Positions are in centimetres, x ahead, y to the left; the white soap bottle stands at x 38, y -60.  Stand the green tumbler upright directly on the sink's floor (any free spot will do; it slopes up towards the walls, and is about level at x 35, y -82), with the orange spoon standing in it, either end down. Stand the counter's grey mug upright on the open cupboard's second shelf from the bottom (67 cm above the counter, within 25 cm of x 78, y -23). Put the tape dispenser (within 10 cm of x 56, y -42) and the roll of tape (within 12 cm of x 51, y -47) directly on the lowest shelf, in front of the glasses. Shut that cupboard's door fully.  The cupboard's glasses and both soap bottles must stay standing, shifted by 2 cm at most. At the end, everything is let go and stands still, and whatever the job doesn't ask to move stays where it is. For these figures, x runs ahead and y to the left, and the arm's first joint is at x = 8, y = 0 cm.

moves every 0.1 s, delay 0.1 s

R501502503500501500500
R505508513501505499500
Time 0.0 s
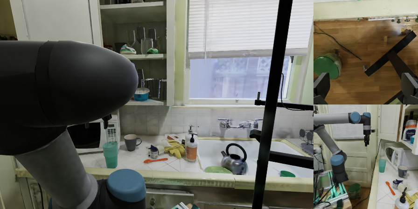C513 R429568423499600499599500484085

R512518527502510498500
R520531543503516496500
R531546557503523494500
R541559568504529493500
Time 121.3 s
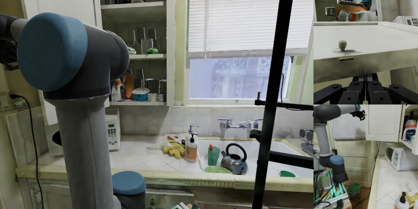C513 R372493421534538586486592465001

R524501488
R524501488
R521501489
R521501490
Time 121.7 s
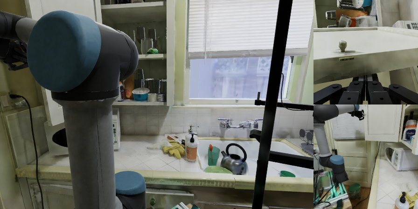C513 R378492419534538586486592465001

R521501490
R523502491
R524502491
R525502491
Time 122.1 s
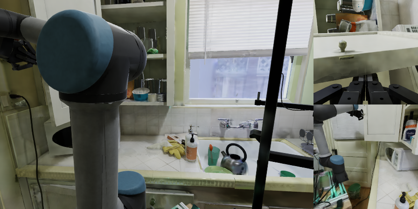C513 R383492417533538586486592465001

R525501491
R525501492499501500499
R524501492
R524501494
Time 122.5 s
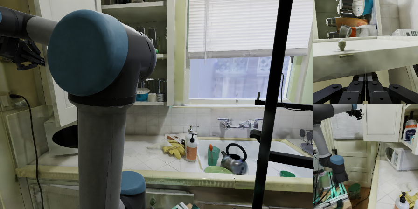C513 R388492416533538586486592464001

R525502494
R526502495
R526502496500501500499
R527502496
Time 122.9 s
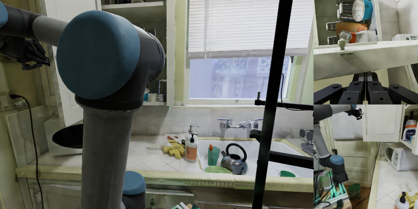C513 R394492414534539586486592464001

R527501497500502500499
R527501497
R525501497
R524501498
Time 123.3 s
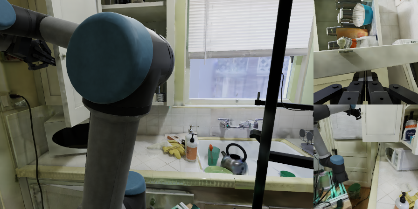C513 R400493414535539585486592464001

R525501499500501500499
R525501500
R526501500500502501499
R526501501
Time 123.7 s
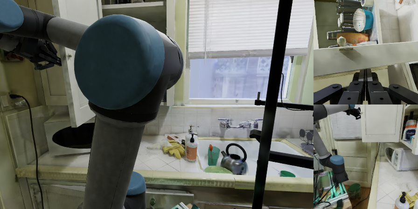C513 R405493414536539585485592464001

R526501501
R525502501
R525502502499502500499
R525502503
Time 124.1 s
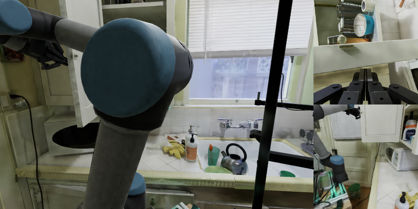C513 R411492415537539585484592465001

R525502504
R525502505499502500499
R525502505
R526502505500502501499
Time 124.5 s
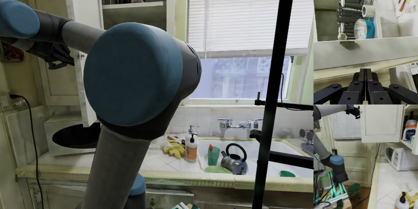C513 R417492416538539584484592464001

R526502505
R523502505500502501499
R522502506
R522502507500502500499
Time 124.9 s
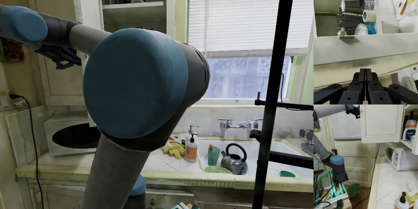C513 R423492418539539583483592465001

R522502508
R523502509499502500499
R523502509
R523502510499502500499
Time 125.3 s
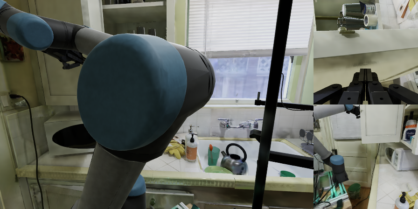C513 R428492420540539583483592465001

R523502510
R520502509
R519502510500502500499
R519502511
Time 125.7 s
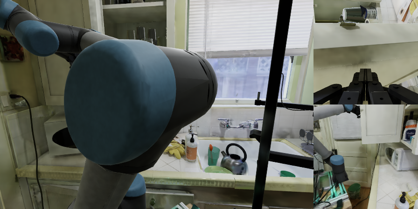C513 R433492423542540582482592464001

R519502512500502501499
R520502513
R520502514500502501499
R520502514
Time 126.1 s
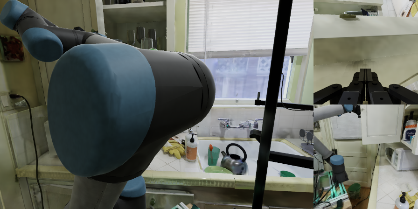C513 R437492426543540581482592465001

R520502515499502500499
R520502515
R516502511499502500499
R515502512
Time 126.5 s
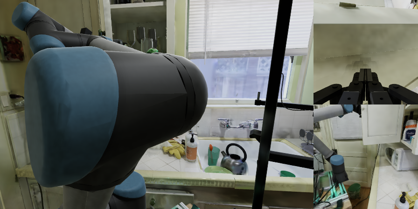C513 R442492430544540580481592465001

R514502513
R514502515500502501499
R515502517
R515502518
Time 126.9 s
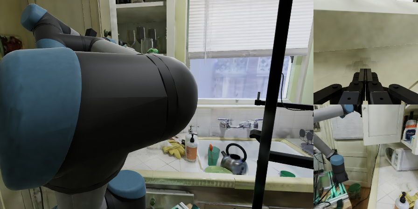C513 R445492434545541579480591465001

R516503518500502500499
R516503519
R513503515
R512503516
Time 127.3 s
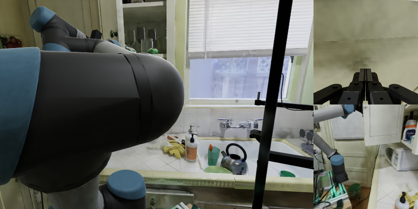C513 R449492438546540579479591465001

R511503517499501500499
R510503519
R511503521499502500499
R511502522
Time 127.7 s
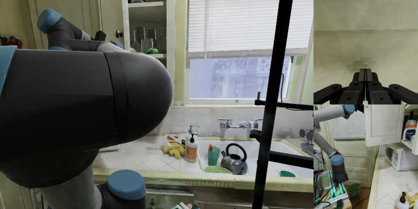C513 R452493443547541578479591465001

R511501522
R511500522500502501499
R509500516
R508500517
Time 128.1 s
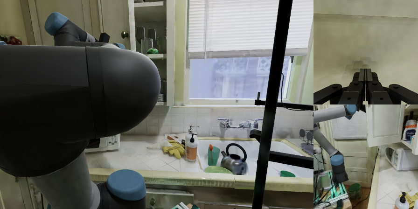C513 R454493447548541577479591465001

R507499518
R506499520
R506499522
R506499523500501500499
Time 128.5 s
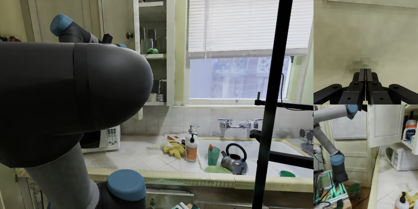C513 R456493452549541577478591465001

R507499523
R507499523
R507499523
R505499518
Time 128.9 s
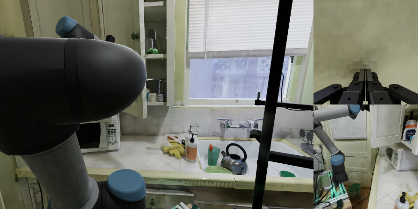C513 R457493457550542576478591465001

R504499519500501501499
R503499519
R502499521
R502499523
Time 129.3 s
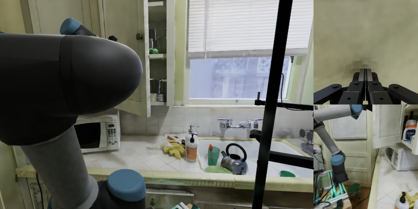C513 R458493462550542576478591465001

R502499524
R502499524
R502499524
R502499524
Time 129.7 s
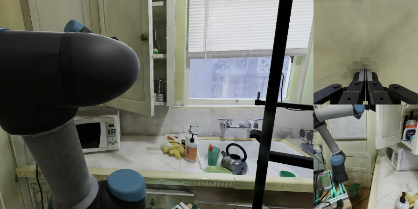C513 R458493469550542575477591465001

R501499524
R501499524
R501499524
R501499524
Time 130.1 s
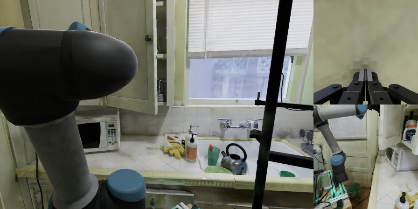C513 R458493474550542575477591465001

R501499525
R500499525
R500499523
R501499523
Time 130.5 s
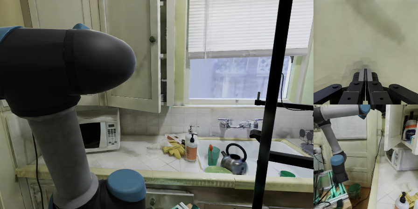C513 R458493480550542575477591465001

R502499522
R503499522
R503499522
R503499521
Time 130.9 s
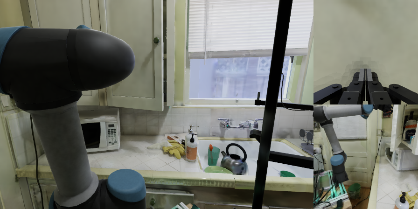C513 R459493486550542575477591465001

R503499519
R503499518
R502499516
R502499514
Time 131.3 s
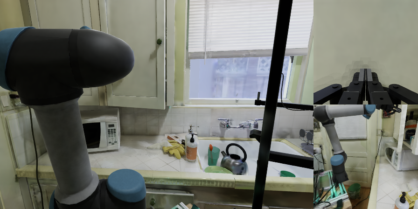C513 R459493490550542575477591465001

R502499513
R501499510
R501494510
R501489510
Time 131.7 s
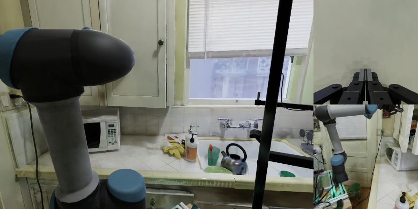C513 R460493493550542575477591465001

R501484510
R501482509
R501485507
R500489505
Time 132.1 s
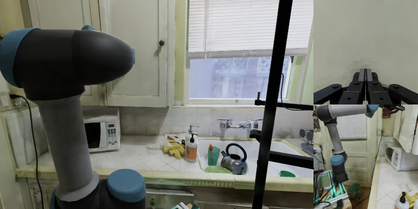C513 R460490496550542576477591465001

R500494503
R500497501
hold
hold
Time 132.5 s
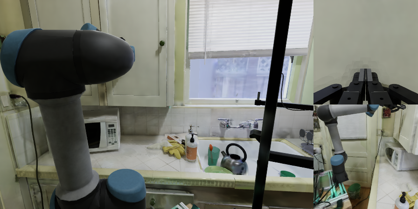C513 R460488496550542576477591465001

hold
R500499500
R500499501
R500499502
R500500502
R500500503
R500500503
R500500503
R500501503
R500501503
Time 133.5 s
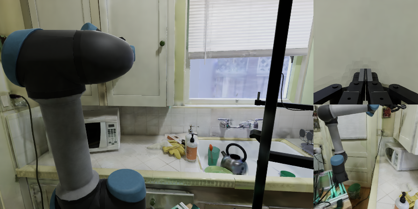C513 R460488497550542576477591465001

R501501503
R501501503
R501501503
R501500503
R500500504
R500500500
hold
R500500499
R499500498
R499500497
R499500496
R498500496
R498500496
R496489478
R493478460
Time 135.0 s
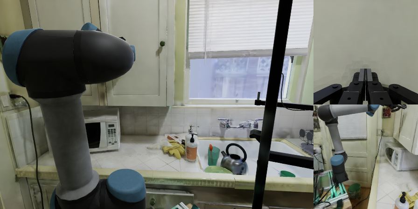C513 R460487497550542576477591465001

R491467443500500500540
R489460431500500500540
R488455425500500500540
R491464441500500500540
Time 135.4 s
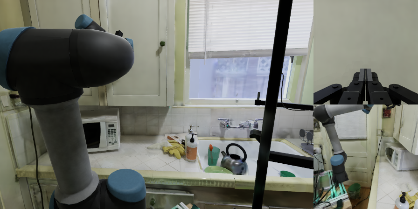C513 R459481486550542576477591465006

R491463439500500500540
R491461438500500500540
R490457432500500500540
R491465445500500500540
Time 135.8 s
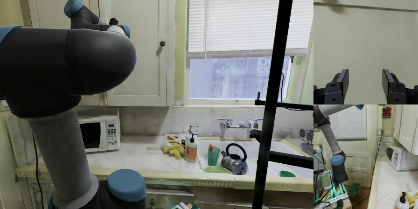C513 R457472471550542575477591464045

R494475460500500500537
R496485475501500500525
R498492486501500500511
R499496492501500500505
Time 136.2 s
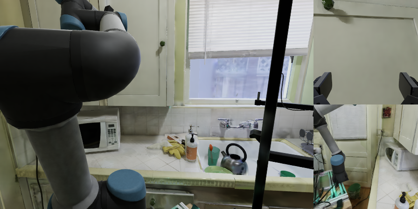C513 R456465461550542575477591464084

R499498495
R500499497
hold
hold
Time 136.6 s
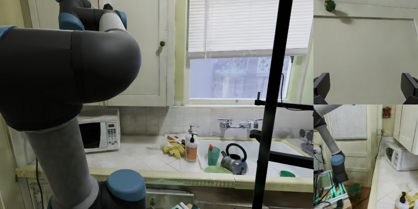C513 R456464459550542576477591465085

hold
R500502501
R500502502
R500502502
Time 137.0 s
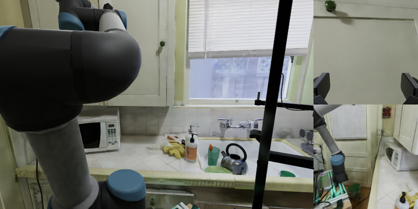C513 R456464459550542576477591465085

hold
hold
hold
hold
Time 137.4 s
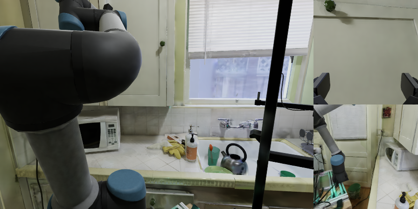C513 R456464459550542576477591465085

hold
hold
hold
hold
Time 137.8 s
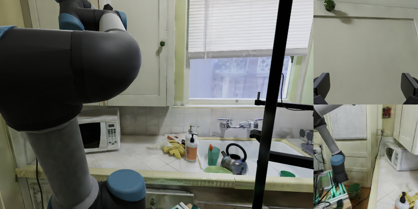C513 R456464460550542576477591465085

done
